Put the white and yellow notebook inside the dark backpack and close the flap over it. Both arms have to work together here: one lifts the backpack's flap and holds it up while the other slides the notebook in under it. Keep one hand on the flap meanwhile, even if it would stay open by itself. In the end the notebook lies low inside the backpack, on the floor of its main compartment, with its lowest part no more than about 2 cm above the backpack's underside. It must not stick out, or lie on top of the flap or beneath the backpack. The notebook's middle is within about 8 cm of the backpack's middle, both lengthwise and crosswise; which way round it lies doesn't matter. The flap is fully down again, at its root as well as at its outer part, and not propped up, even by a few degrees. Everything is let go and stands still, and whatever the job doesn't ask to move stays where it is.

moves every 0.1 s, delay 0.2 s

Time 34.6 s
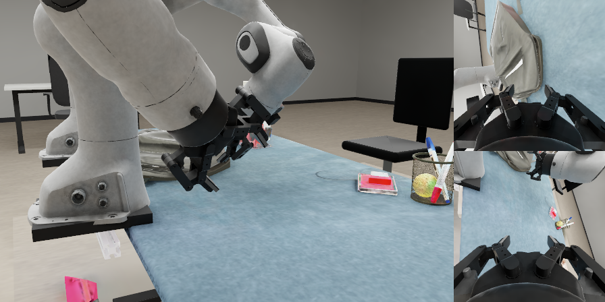C513 R506538388541564565574435517085e449409422 L492553496442568544554573458071e461440535

L501496500
L499507500
L500504499
hold
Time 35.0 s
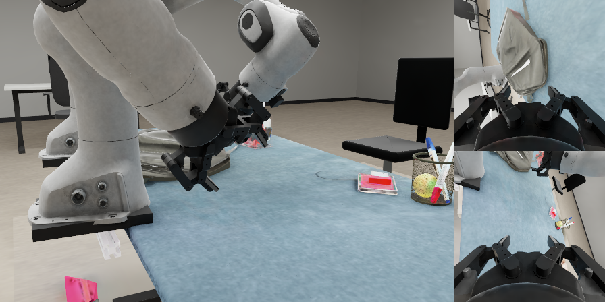C513 R506538388541564565574435517085e449409422 L493544495442568544553573458085e458436533

hold
hold
hold
hold
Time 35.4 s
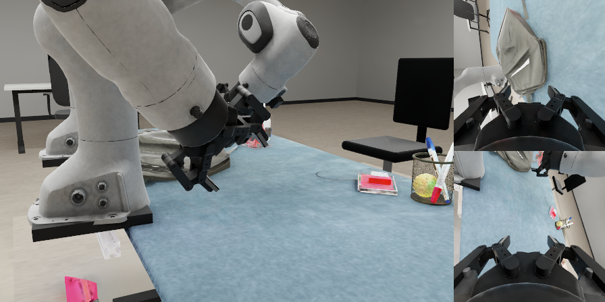C513 R506538388541564565574435517085e449409422 L493545495442568544553573458085e458436533

hold
hold
R500501506500497500460 L497515502500499500481
R500502513500494501460 L493529504500499500481
R501503517500493501460 L490539505500499500484
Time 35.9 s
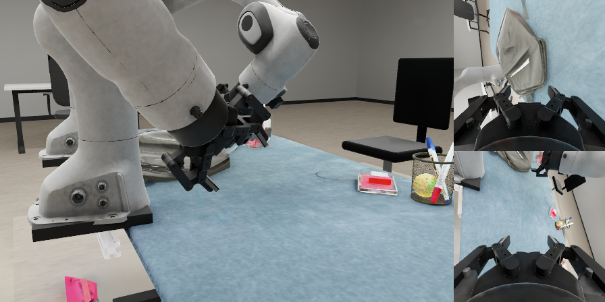C513 R506538388541564566574435518083e449409422 L493546495442568544554573458083e459437533

R502502509500496501460 L494523503500500500494
R500504516500492501463 L498516502500500500494
R499506528500486502473 L499518502500500500494
R501506526500488502483 L497520502500500500494
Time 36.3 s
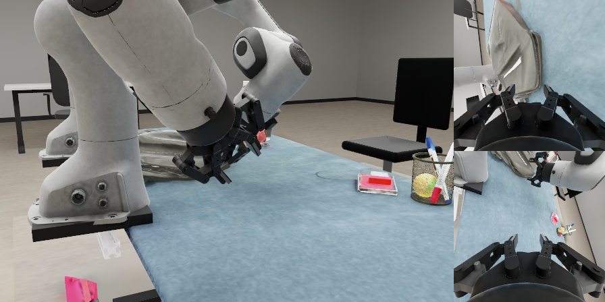C513 R506539394534564569572435524046e449409423 L490558496441568543554573458066e461441533

R500506523499489501493 L493515504
R495505525500486501500 L492506507
R497504523501489502500 L493504506
R499505522500489502500 L495504505
